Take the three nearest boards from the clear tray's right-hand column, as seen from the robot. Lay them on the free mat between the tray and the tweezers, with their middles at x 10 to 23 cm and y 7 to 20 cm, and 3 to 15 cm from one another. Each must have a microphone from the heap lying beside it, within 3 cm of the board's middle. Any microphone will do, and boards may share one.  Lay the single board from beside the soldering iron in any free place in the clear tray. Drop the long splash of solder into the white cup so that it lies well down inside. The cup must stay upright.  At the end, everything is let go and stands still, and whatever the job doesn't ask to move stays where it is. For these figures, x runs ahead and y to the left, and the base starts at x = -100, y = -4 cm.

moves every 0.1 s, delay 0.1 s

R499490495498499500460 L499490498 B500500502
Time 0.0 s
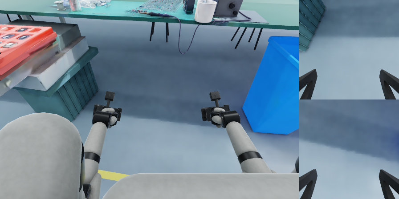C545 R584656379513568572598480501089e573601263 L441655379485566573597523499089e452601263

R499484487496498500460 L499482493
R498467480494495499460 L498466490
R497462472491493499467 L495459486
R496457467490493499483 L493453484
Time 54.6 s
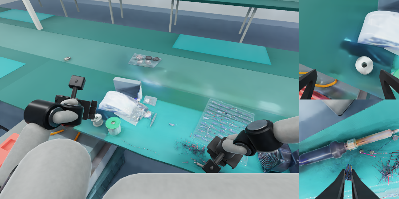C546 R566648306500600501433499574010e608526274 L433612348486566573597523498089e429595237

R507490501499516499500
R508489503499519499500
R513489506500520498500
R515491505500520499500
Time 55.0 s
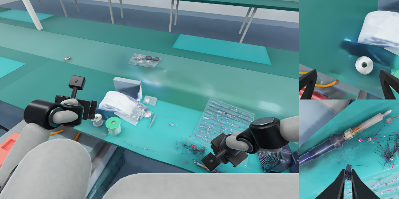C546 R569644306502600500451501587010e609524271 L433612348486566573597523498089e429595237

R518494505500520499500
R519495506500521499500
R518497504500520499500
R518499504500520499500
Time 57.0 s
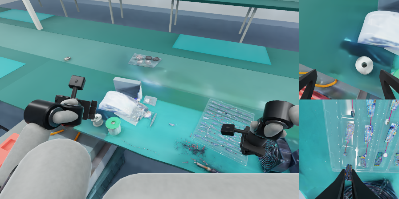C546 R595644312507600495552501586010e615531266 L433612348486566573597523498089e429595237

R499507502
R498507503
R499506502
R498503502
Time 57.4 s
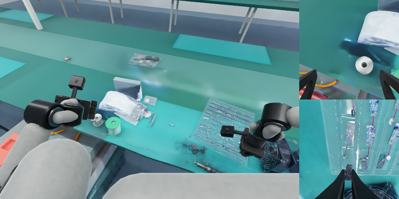C546 R595646312507600495552501586010e615532267 L433612348486566573597523498089e429595237

R499501503
R499501503
R499501503
R500501503
hold
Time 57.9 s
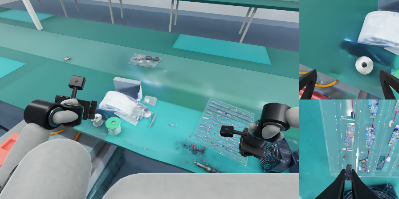C546 R595646312507600495552501585010e615533267 L433612348486566573597523498089e429595237

hold
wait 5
R498502500
R497503499
R497505499
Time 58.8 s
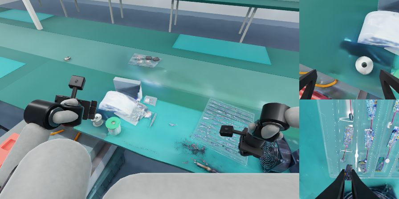C546 R595647313507600495552500585010e615533267 L433612348486566573597523498089e429595237

R499507499
R501508500
R500508499
R500504500
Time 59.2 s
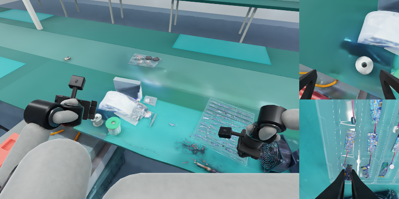C546 R595650312507600495552501585010e615535268 L433612348486566573597523498089e429595237

hold
hold
hold
R500500501501500499504
hold
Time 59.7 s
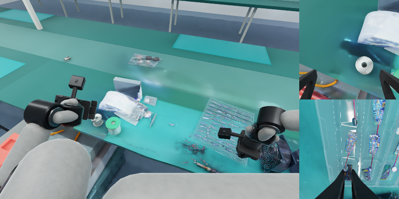C546 R594650312507600495552501585010e615536269 L433612348486566573597523498089e429595237

hold
hold
hold
hold
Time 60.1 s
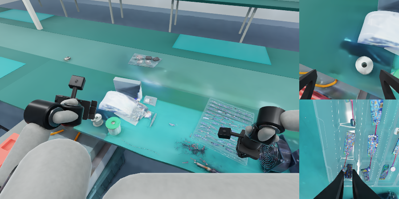C546 R595650313507600496552500585012e615535268 L433612348486566573597523498089e429595237

R500491499
R500482500
R504474502498500498495
R511471505497501495495
R514484507497501495500
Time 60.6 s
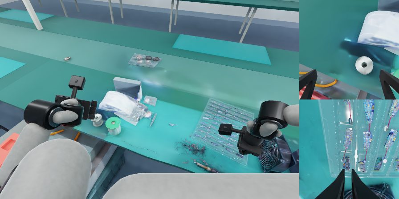C546 R595644314509599495553500585007e615533268 L433612348486566573597523498089e429595237

R513497508498500496500
R512503507498500496500
R509503504498500497500
R504505502
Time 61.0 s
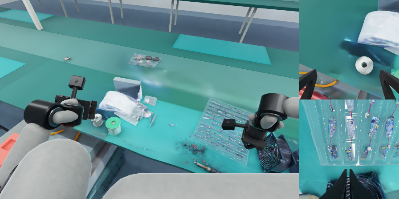C546 R599642317514599492553499585004e614531269 L433612348486566573597523498089e429595237

R503506501
R501508499
R501506499
R502506500
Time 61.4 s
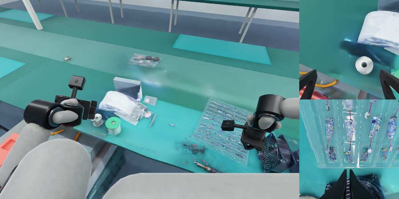C546 R599644316514599491553500585004e613533271 L433612348486566573597523498089e429595237

R503506501
R502504501
hold
hold
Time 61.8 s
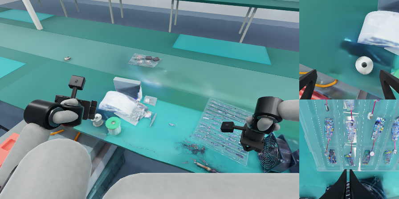C546 R600645316515598490554500584004e613534271 L433612348486566573597523498089e429595237

R502500501
R501500502
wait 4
R502503500500493500496
R503506500500486500500
R502509493498490500500
R501508496
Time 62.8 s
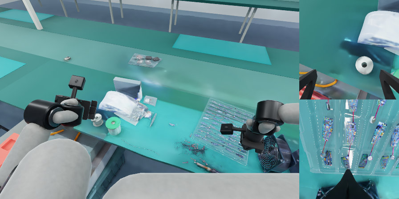C546 R601647317516598493544499590000e613534271 L433612348486566573597523498089e429595237

R499506499
R498504498
R498506497
R499507498
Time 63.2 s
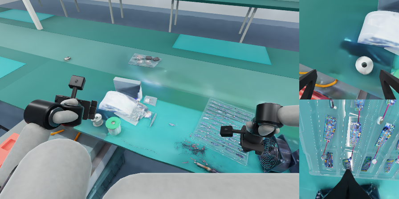C546 R601649317516598493542499591000e613535271 L433612348486566573597523498089e429595237

R498505498499504500500
R496502499499508500500
R495502498499509501500
R496503496499508501500
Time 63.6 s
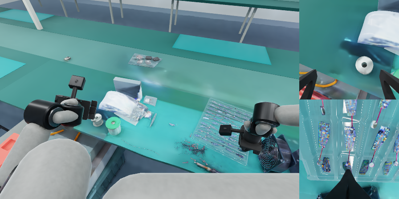C546 R600650318516599493547499588000e613536272 L433612348486566573597523498089e429595237

R499500496499505500500
R500497495
R499494496
R500493496
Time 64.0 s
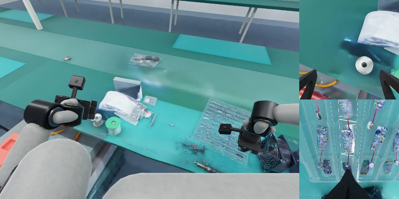C546 R600650317515598492552499585000e613537272 L433612348486566573597523498089e429595237

R499494497
R500497497
R500499495
R499499495
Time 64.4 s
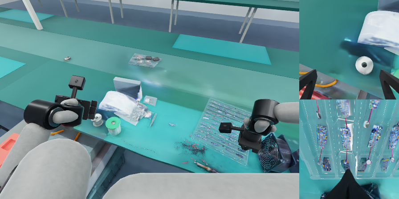C546 R600648318516599493552498585000e613536272 L433612348486566573597523498089e429595237

R499499495
R499499495
R500500496
R500500497
hold
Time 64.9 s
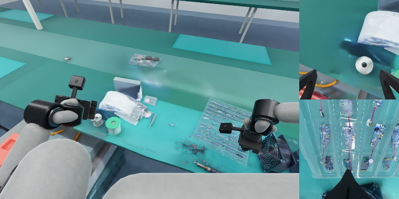C546 R600648317515598492552499585000e613536272 L433612348486566573597523498089e429595237

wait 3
R501503500
R503506502499500501500
R502506502499500501515
R503503503500500500515
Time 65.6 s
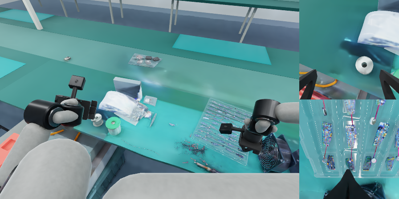C546 R600648316515598490553501585001e613536272 L433612348486566573597523498089e429595237

R499504503501499500514
R499506502
R499508501
R498509500
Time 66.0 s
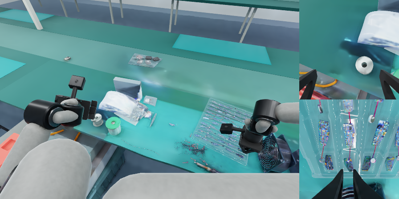C546 R600649317514598490553501585014e613536272 L433612348486566573597523498089e429595237

R498507501
R498505501
R499504502501499500493
R499504503501499500493
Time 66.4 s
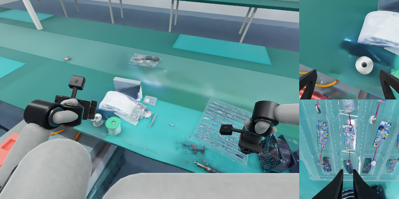C546 R600650316514598490553501585011e613537272 L433612348486566573597523498089e429595237

R501502504
R501501504
R502498505
R500500500500500500500
R500500500
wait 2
R501494502
R502486503
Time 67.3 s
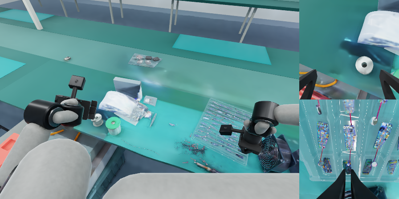C546 R600650316514598490553501585007e613537272 L433612348486566573597523498089e429595237

R502488503
R502494503
hold
hold
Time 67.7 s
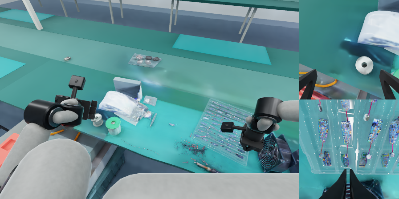C546 R600647317514599490553501585005e613535272 L433612348486566573597523498089e429595237

hold
R499502500501500499496
R498503500
R497505501
R498508501
R498507500
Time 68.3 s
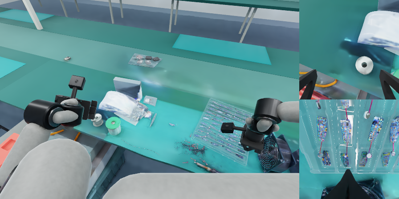C546 R601648316515598490553500585000e613535272 L433612348486566573597523498089e429595237

R496506501
R499505502
R498506503
R500504504
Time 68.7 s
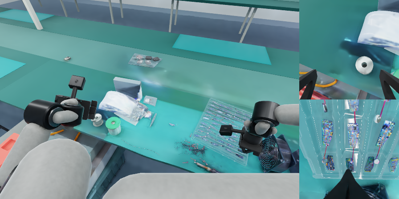C546 R600650315515598490553501585000e613537272 L433612348486566573597523498089e429595237

R500502506
R500501506
R500502505
R499499504
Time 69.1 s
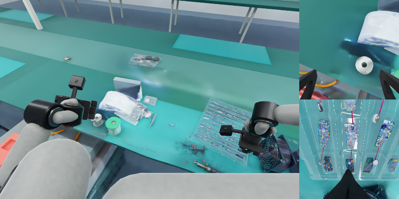C546 R600650316516598490553500585000e613537272 L433612348486566573597523498089e429595237

R499496504
R499494504
R500493503
R499494504
R500496503
R500499502
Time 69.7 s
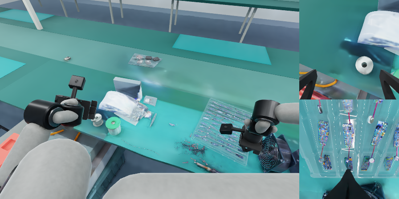C546 R600649317515598491553500585000e613536272 L433612348486566573597523498089e429595237

R500499502
R499499502
R499499502
R499499502
R499499502
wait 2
R498502501501501501500
R496504502
R498504503
R500503502500500500515
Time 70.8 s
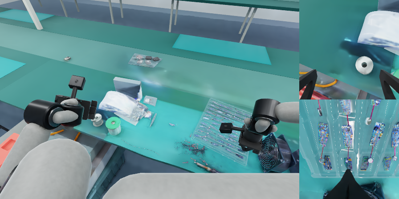C546 R600648317514599491554500584000e613536272 L433612348486566573597523498089e429595237

R499503500500500500515
R500505500500500499514
R500506500
R499507500
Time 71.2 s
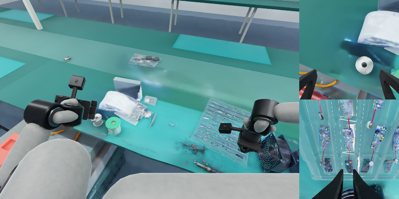C546 R599649317514599491553501585014e613537273 L433612348486566573597523498089e429595237

R500507501
R500506500
R501505500
R501505500
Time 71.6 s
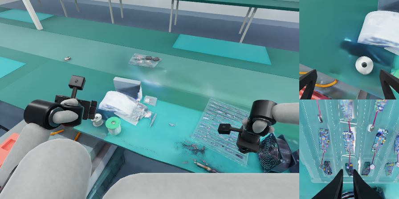C546 R599650317514598490554501584014e612538273 L433612348486566573597523498089e429595237

R501505500
R501505500
R501504500
R501504500
R501504500
R501504500
R501504500
R502504500501500500493
R502503501501500500493
R503502501
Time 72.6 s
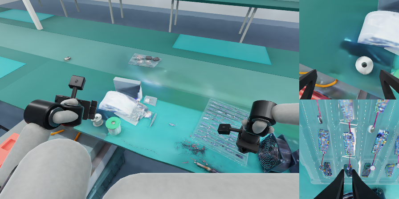C546 R599651317514599491554500584010e613538273 L433612348486566573597523498089e429595237

R504501501
R504498502
R500500500
R500500500
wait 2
R501491502
R502483503
R503485503
R503493501
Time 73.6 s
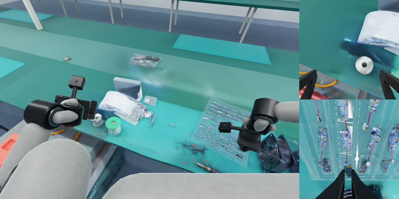C546 R599648319514599492554499584009e613536272 L433612348486566573597523498089e429595237

R501500497
R500500496
R500500497
R500500497
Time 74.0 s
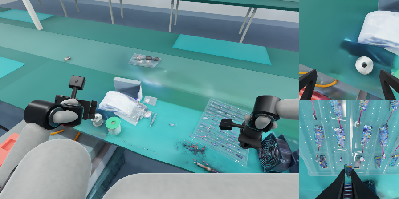C546 R599646319514599493554499584009e613535272 L433612348486566573597523498089e429595237

R501501498
hold
hold
R491488504499498500500
R481476509500496500500
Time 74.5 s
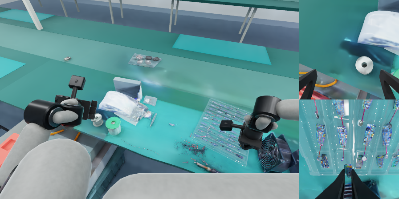C546 R599646318514599491554500584009e613535272 L433612348486566573597523498089e429595237

R470477518501495500500
R465485524502495500500
R462492523501494501500
R474495514501496501500
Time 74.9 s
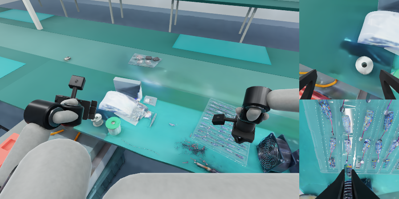C546 R590640323516598491549500587009e610533276 L433612348486566573597523498089e429595237

R475496516501497501500
R473497519501497500500
R462498523501495501500
R471498517501496501500
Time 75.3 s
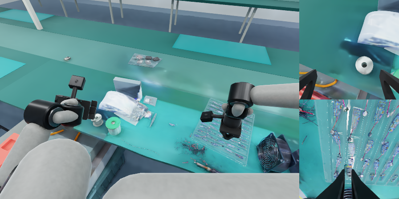C546 R579639327515598491544501590009e606536282 L433612348486566573597523498089e429595237

R475498517501496500500
R474497519502496499500
R465497523502495500500
R471497517501497501500
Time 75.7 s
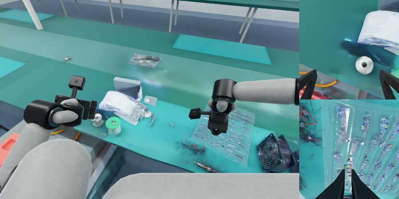C546 R569639332516598491540502592009e600539288 L433612348486566573597523498089e429595237

R473498517501497500500
R473498519501497500500
R465499522502495500500
R471497516502496501500
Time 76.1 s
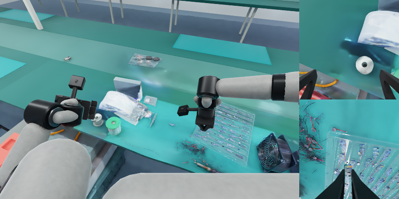C546 R558639337516598492536502593009e593542294 L433612348486566573597523498089e429595237

R473500517501496501500
R473502519501497500500
R467503521502496500500
R470502513501496501500
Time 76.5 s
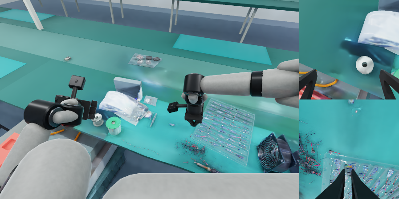C546 R549640344517598493532501595009e584544299 L433612348486566573597523498089e429595237

R477508509500496501500e478503508
R486513509e481505506
R489514508501498499500
R486511507
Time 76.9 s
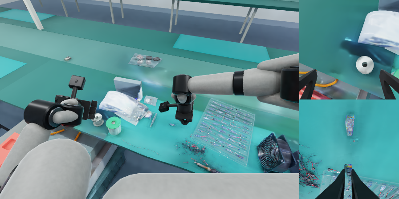C546 R542643348518598494528501596009e577546302 L433612348486566573597523498089e429595237

R487509503500497501500
R494509501
R498509501
R499510501
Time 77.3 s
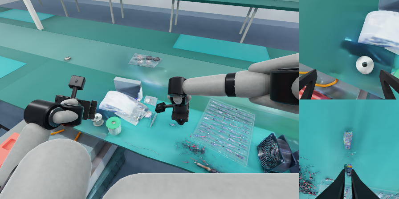C546 R539646349517598495526500597009e573548303 L433612348486566573597523498089e429595237

R498509501
R497508501
R497508501
R497506501
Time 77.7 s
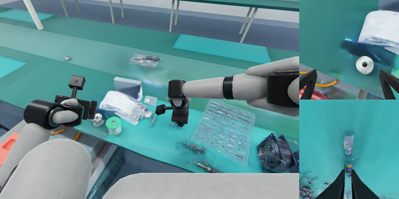C546 R539649348517598494526501597009e572550303 L433612348486566573597523498089e429595237

R498503502
R499501503
R498501503
R499501503
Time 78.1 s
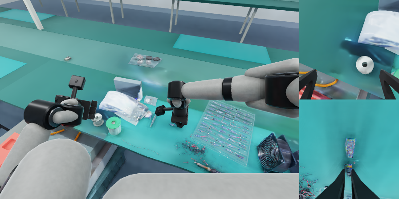C546 R539650349517598494526501597009e572550303 L433612348486566573597523498089e429595237

R498501502
hold
hold
hold
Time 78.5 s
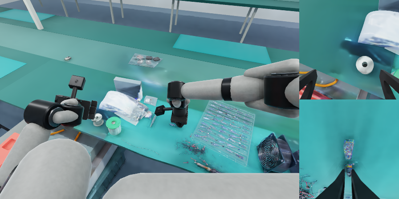C546 R538650349517598495526501597009e572551303 L433612348486566573597523498089e429595237

hold
R500500500500500500512
R500500500500500500512
R500500500500500500509
hold
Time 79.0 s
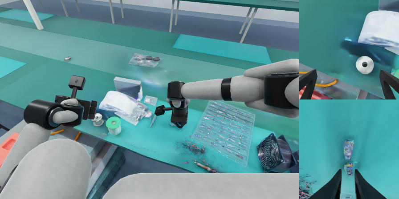C546 R538650349517598495526501597019e572550303 L433612348486566573597523498089e429595237

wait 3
R500491500
R500482500
R509473496500502500487
R522468494500504500487
R535478490500506499493
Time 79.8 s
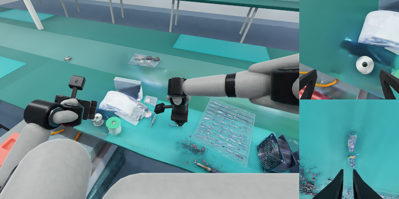C546 R538644347516599495525501597008e575547302 L433612348486566573597523498089e429595237

R540486490501507499500
R539491487500506500500
R525494491500504500500
R526496492500504499500
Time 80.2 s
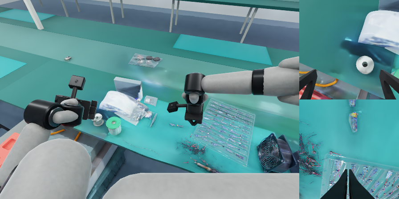C546 R552640343516598494532501595002e586542298 L433612348486566573597523498089e429595237

R528497488500504500500
R535497485500505500500
R528498491500505500500
R525499489499504500500
